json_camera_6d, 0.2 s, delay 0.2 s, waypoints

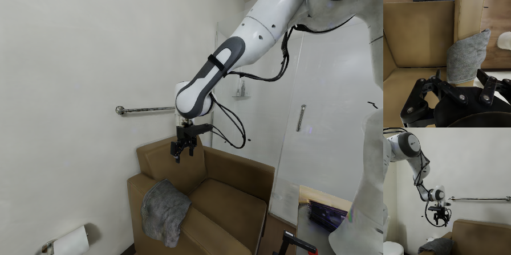R -32 152 578, 0 97 23, -66 17 -73, 88. Camera 396, 2 -98 -21
{"arm": {"position": [-0.032, 0.152, 0.578], "rotation": [0.750, 0.154, -0.643, -0.662, 0.171, -0.730], "gripper": 0.088}}

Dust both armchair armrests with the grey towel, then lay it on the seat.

{"arm": {"position": [-0.088, 0.211, 0.575], "rotation": [0.732, 0.159, -0.662, -0.681, 0.149, -0.717], "gripper": 0.088}}
